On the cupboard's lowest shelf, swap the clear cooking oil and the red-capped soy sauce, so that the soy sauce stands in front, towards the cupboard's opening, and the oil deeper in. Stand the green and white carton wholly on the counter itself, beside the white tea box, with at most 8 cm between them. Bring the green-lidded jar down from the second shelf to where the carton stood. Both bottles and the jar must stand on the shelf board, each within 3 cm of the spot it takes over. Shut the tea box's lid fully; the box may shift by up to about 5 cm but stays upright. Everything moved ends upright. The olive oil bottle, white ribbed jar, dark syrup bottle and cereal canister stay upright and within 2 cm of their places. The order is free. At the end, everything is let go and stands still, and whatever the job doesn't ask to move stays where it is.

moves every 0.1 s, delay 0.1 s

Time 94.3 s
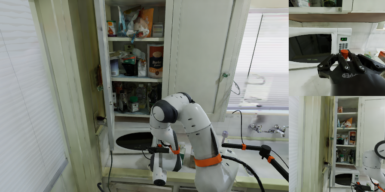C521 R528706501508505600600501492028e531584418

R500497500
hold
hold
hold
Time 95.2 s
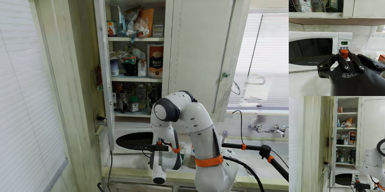C521 R526699502508502600600500492028e534580415

R466410501500505504490
R466408500500504504490
R467409500500504504490
R471419500498504503490
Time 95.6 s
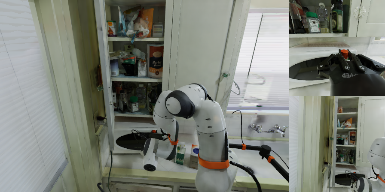C521 R514669505513497599599502488028e546566401

R472428502497504503490
R472435506496504502490
R472438511496504502490
R472439517496503502490
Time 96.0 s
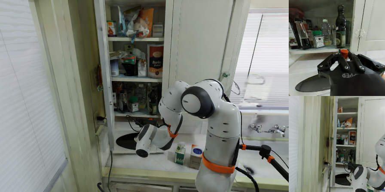C521 R509649506516497599599503484028e555560390

R471438521497503502490
R472436528497503502490
R473435534496504502490
R476442540495504501490
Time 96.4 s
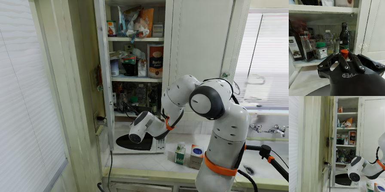C521 R503629511520497598598503480028e560558385

R478449544495503501490
R479466546495503500490
R479480548495502500490
R477495555495502500490
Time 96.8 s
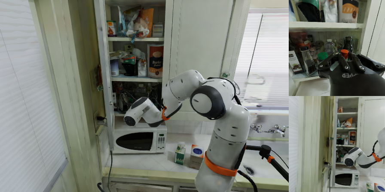C521 R500611521524498597597502476028e561558386

R474506562495502500490
R475516567495502500490
R476522569496502501490
R480524558496502501490
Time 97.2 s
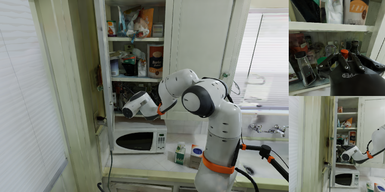C521 R498608534527500596596500473028e556560393

R483523547496501501490
R485518531496500501490
R487513518497499502490
R488510511497499502490
